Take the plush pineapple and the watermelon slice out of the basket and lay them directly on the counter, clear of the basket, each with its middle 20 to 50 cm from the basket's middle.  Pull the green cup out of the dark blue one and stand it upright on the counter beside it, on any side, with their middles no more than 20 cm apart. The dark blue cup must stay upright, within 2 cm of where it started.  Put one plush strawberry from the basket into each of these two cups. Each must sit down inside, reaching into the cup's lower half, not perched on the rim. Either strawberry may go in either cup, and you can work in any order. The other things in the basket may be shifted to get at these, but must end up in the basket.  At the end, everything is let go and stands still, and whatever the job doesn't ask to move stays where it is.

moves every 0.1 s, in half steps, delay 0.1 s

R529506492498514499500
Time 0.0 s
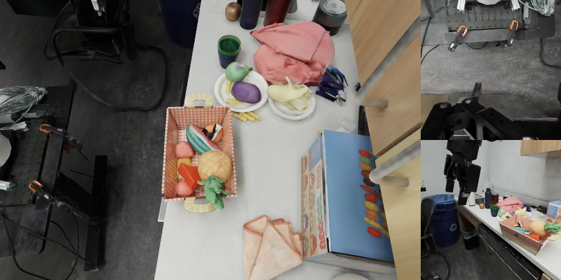C563 R404607332478595521500478598088e301542333

R558510487495526497500
R559512485495526497500
R573512481496534500500
R585510479494540499500
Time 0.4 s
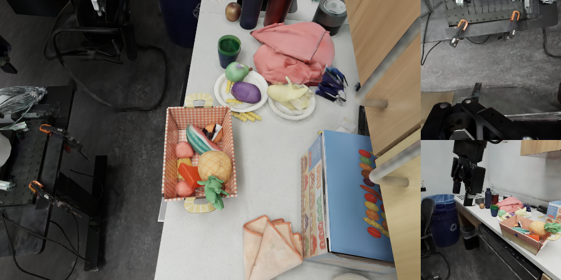C563 R408609331482596521506480598088e303542333

R582504481496536500500
R588506482496540500500
R595506481494542499500
R587504484496538498500
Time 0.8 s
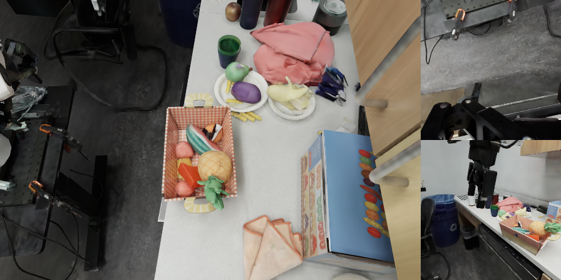C563 R420612327487597520525483595088e311539334

R590506483494540499500
R595506481494542499500
R585504483495538497500
R591506484496540498500
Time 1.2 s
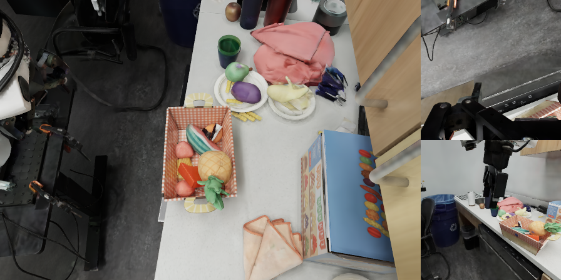C563 R431614325492598519542486590088e319537335

R597508482495542497500
R585504483496538498500
R591506481496540500500
R598508480495542497500
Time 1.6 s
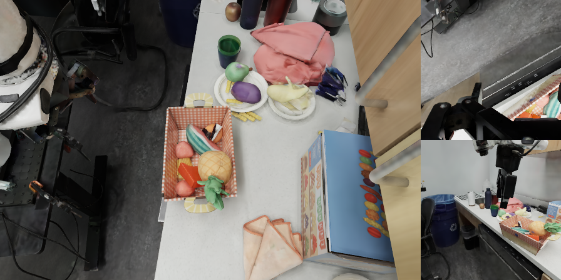C563 R442616322497599516557489581088e328536335

R588506482496538498500
R592508482496540498500
R598508480495542497500
R588506482496538498500
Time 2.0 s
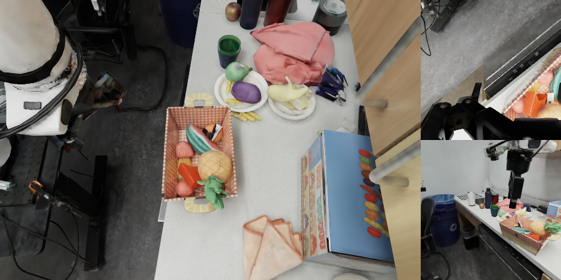C563 R454618319501599513571490569088e336536335

R592508482495538497500
R597508478495542497500
R587506479495538497500
R591508477494538499500
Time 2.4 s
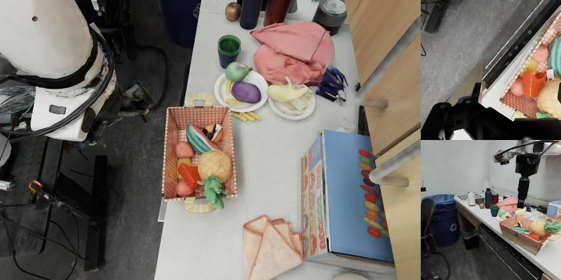C563 R465620317505599510583491555088e345537335

R597510473492542498500
R587508475492536498500
R593510471492538498500
R597510469489542499500
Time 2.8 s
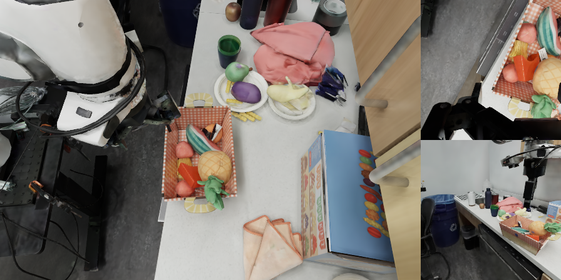C563 R476622315508599507591490539088e355539335

R587506471489536499500
R592508471489538499500
R591508472490536497500
R588508473490536497500
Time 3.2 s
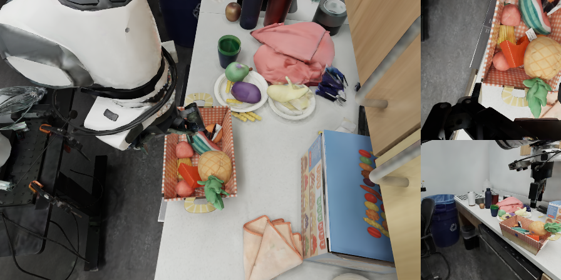C563 R487624312509600502597491522088e364543335

R567504478492526498500
R559502481491522500500
R554500483491520500500
R549498483491520500500
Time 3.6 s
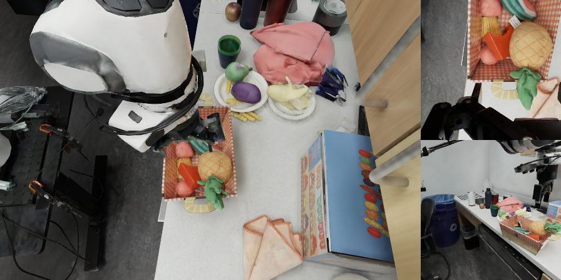C563 R496626310510599499599490510088e372547334

R542498483493518501500
R535498484493516501500
R531496484493514501500
R528496485493512501500
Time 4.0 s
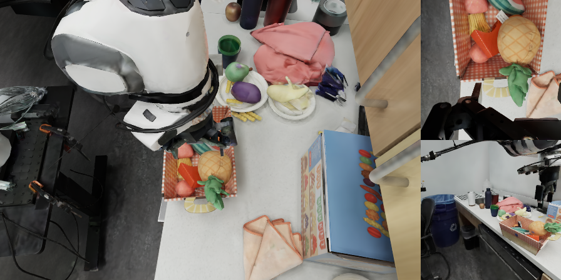C563 R501627309511599497599489503088e376549334

R525494486495512502500
R523494485495512502500
R518494487495510502500
R511494488494508504500
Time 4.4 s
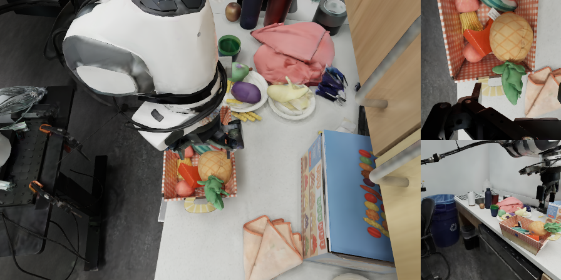C563 R505628308512599495599488498088e379551334

R506494492495506504500
R502492492495504504500
R500492491495504504500
R500492491495504504500
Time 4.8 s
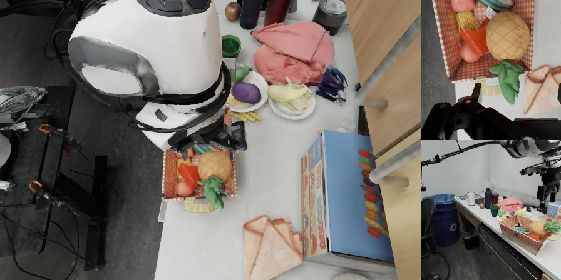C563 R506628308512599495599488497088e380552334

R501494494
R502496496
hold
hold
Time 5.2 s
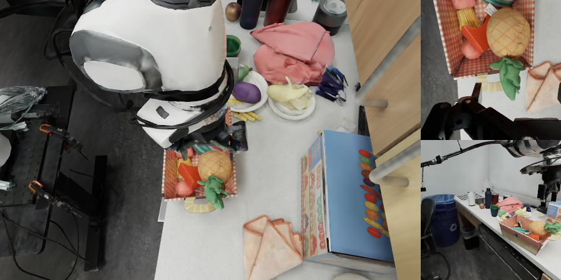C563 R506627307510599493599489496088e381552335

hold
hold
hold
hold
R500526491493498501484
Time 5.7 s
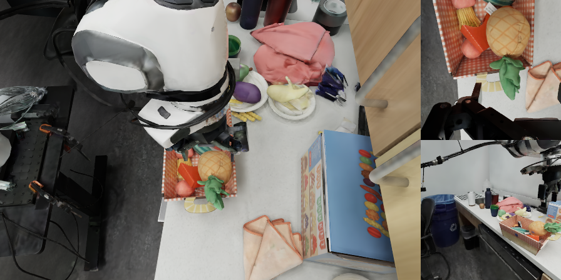C563 R506627306510599492599490496088e381553335

R505552482483498503484
R507580477473500504486
R513598475470500502500
R514594478472498501500
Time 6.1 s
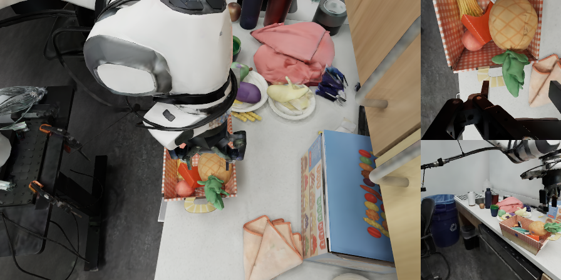C563 R506633303507598483600493497072e383554336

R515594476478498500500
R512590472480498499500
R509566478488498496500
R506560480493498496500
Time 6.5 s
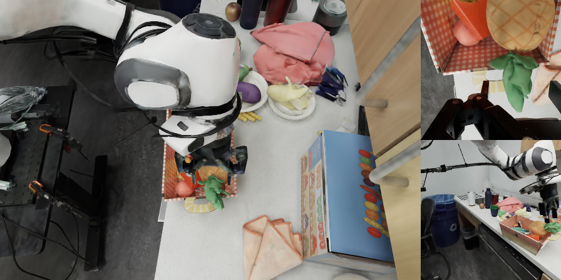C563 R508646300504596471600495497072e388559338

R505556482498498495500
R504550484500498496500
R504546488501498494500
R504534493501498494460
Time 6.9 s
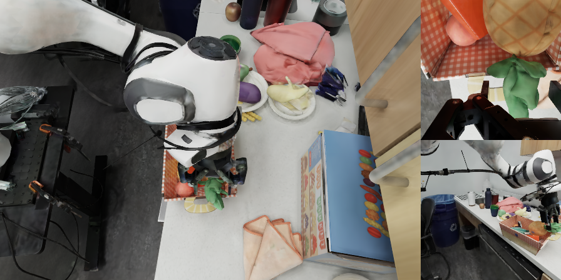C563 R508654297503595468600496497072e391561338

R501522498503498495460
R500512500503498495460
R499508502503498495460
R496508500502498496460
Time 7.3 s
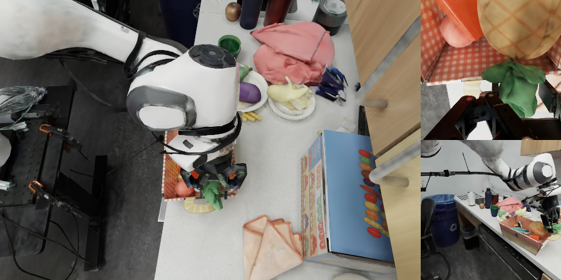C563 R509656296504595468600495498047e392562338

R495508502502498496460
R493510501504498497460
R492508503504498497460
R491506504503498499460
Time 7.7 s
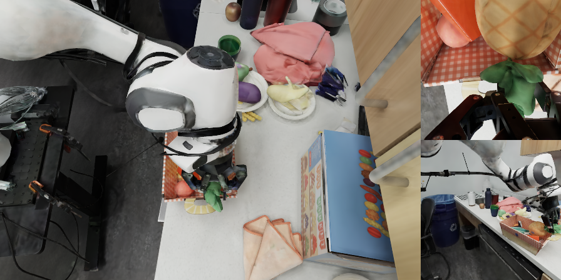C563 R510657296506595468600493498040e392562338

R490504506
R490504506
R491504504
R493504505
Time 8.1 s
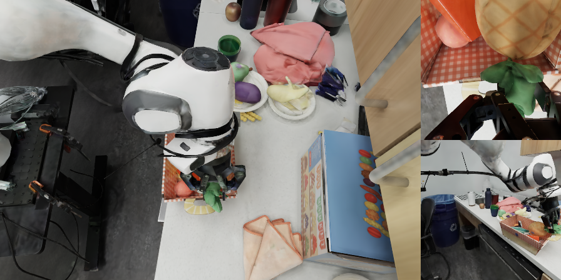C563 R509657296507595469600492498040e391561338

R494492504
R495480502
R493460501
R491440500
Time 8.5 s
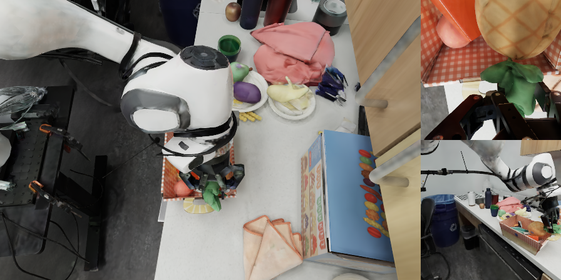C563 R509656296507595469600492499040e390560338

R492412498
R492390498501500503462
R494368499499498502463
R496354498499498502463
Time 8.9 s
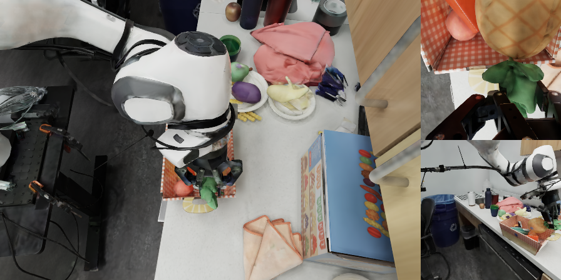C563 R507648296506595470600492498036e387557337

R503388499499498502463
R506424501
R511460501
R513480502
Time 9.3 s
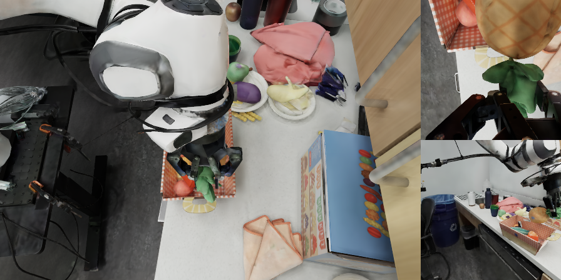C563 R505634296507595470600492497036e383554337

R515484501
R515484501
R518482500
R521482499
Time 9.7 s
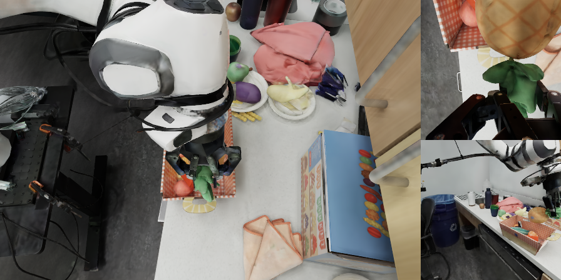C563 R504634296506595470600493498036e383554337

R519484498
R514490498
R508494497
hold
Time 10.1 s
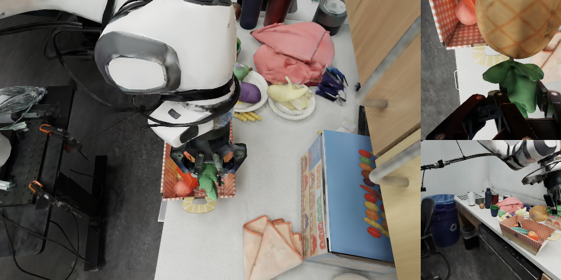C563 R506632296506595469600494499036e385555337

hold
hold
R496500503
R496500503
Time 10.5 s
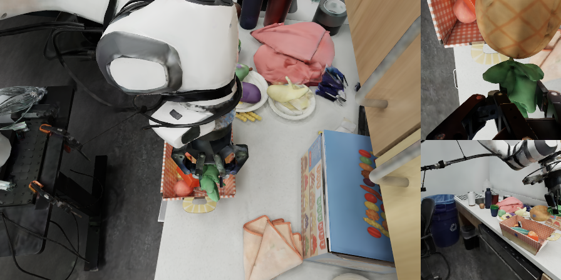C563 R507632296506595469600493498036e385556337

R496502503
R496502503
hold
hold
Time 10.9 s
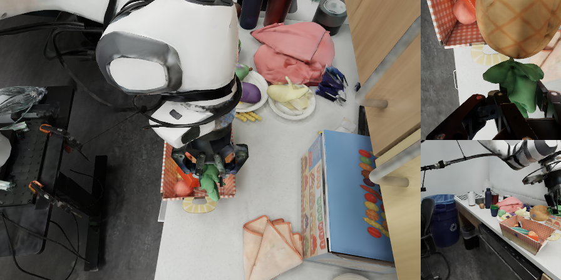C563 R507632296506595469600493498036e385556338

hold
hold
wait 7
R495496470504508497490
R489496443507516495490
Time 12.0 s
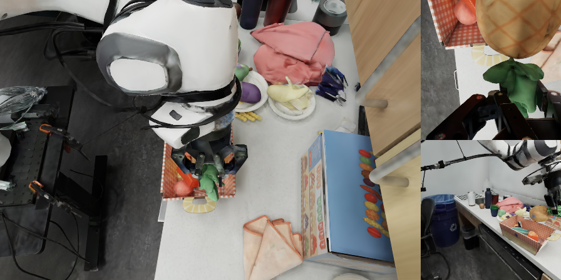C563 R507632296506595469600494498035e385555338

R490498441507516495490
R490498427510520494490
R491498421511522492490
R493498413513526493490
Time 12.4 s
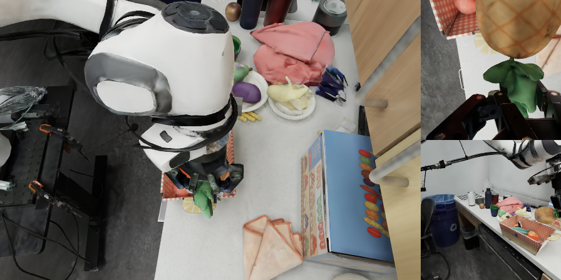C563 R504632287504596473599492489035e385555335

R499496432508520493490
R503496429508520493490
R506500427510522494490
R506502413511526492490
